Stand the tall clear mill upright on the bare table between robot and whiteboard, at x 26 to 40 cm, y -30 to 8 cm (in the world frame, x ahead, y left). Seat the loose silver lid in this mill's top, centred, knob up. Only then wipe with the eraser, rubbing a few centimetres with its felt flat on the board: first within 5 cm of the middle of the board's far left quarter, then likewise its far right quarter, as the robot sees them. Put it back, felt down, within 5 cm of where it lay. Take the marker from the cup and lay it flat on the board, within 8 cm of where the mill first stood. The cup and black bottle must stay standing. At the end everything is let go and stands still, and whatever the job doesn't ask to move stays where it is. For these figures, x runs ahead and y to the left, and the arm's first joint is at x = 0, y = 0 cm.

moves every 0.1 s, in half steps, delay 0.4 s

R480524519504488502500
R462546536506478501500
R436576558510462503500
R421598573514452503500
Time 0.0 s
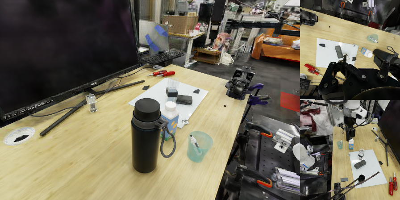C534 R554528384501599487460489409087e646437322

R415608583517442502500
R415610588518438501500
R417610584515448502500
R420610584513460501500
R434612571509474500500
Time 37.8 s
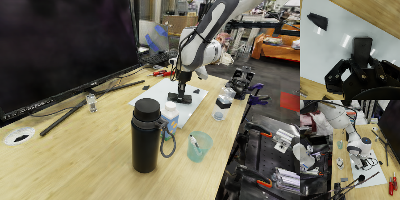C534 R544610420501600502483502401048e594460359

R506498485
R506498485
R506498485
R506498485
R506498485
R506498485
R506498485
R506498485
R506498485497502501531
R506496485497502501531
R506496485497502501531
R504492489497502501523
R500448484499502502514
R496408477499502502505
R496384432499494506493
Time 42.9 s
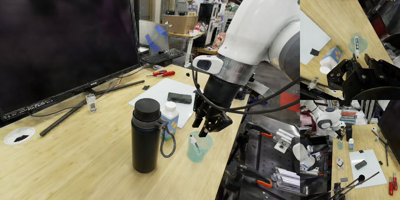C534 R541584332484599496525500403035e630438323

R476516503
R476512503
R477510504
R477510504
R480510503
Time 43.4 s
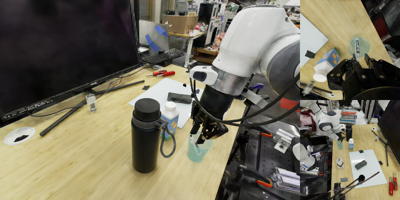C534 R540588332484599495526499403035e622439324

R487510502
R493506501
hold
hold
R502496501
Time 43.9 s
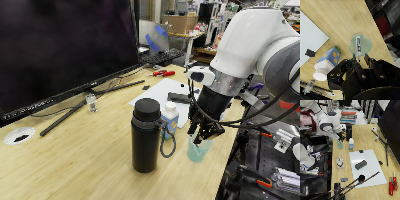C534 R538589333483598495526500403035e620439324

R503496499
R503496499
R503496499
R503496499
R503496499
R503496499
R503496499
R503496499500500500465
R503498499500500500465
R504498500500500500468
R504500500501500498478
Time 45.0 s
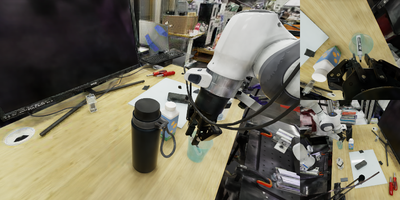C534 R537590333483598495526500403035e618440325

R504500500501500498486
R504500500501500498486
R501460498501500498486
R496418498
R492368502
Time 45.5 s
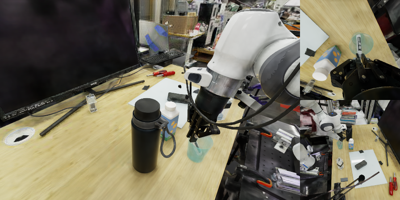C534 R537590333483598496526500403014e621439324

R485332510
R479338543502504492490
R477358572506504485490
R476414601511504463490
R472462617518504443490
R462510639520504431490
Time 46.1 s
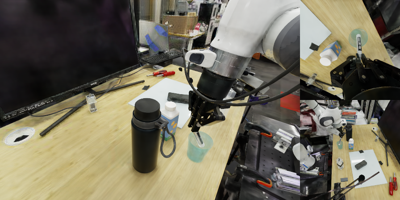C534 R534570332483598495527499404014e633437323

R446544655519504424490
R434568669518504421490
R427578677519506419490
R425582678519506419490
R427580674519506419490
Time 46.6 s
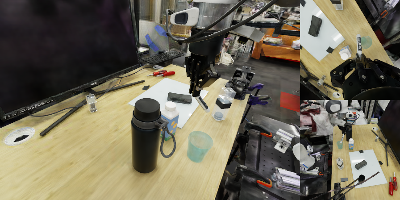C534 R535557351511599505528502404014e630439325

R431580654521506420490
R432578636522504423490
R425576612518502443490
R416572595514500467490
R420572579509500487490
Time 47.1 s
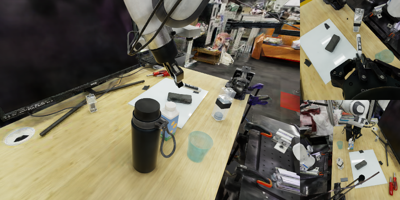C534 R531567380558580515526499404014e594455339

R445578563504500493490
R468592546501500494490
R480606532501500494490
R486616522
R488622518
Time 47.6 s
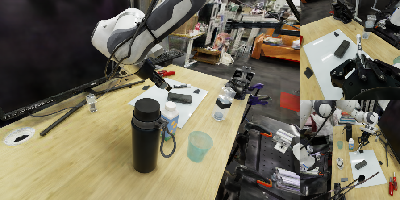C534 R523581395575564520526500403014e571481346

R486616517
R486608517
R487588516
R487574516
R488554514
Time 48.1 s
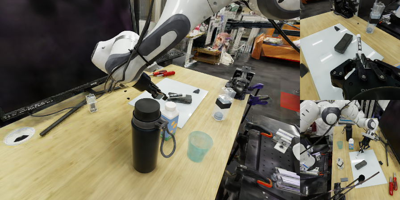C534 R522597397577561520526499403014e566493348

R488540514
R489532512
R491530513
R491530511
R494532511
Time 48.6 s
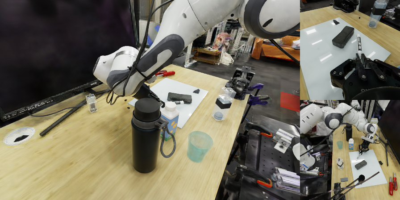C534 R522605398577561520526499404014e564501349

R495530509
R498522508
R496512507
R497502505
R497498501
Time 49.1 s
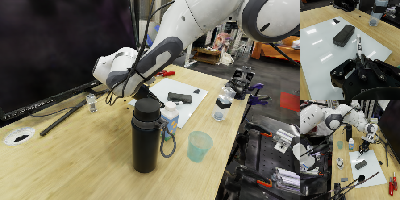C534 R521608399576561520526500403014e564503349

hold
hold
R502498496
R502498496
R502498496
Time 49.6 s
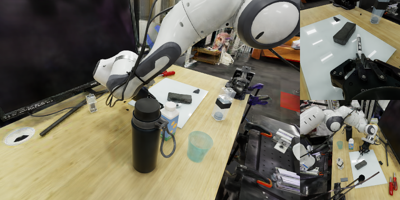C534 R520609400576561520525501403014e564506350

R502498496
R502498496
hold
R503498499
R503498499
R503496499498500499526
R503496499498500499526
R503496499498500499525
R503494499498500499516
R503462499500500500507
R503432499
R504392497498500499524
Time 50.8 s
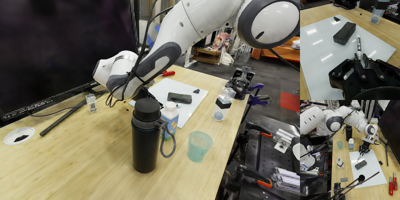C534 R520609400576562520526500403032e564505350

R507362495499500497524
R510354494497498496540
R513358493497498496535
R514402492497498496525
R516446491497498496516
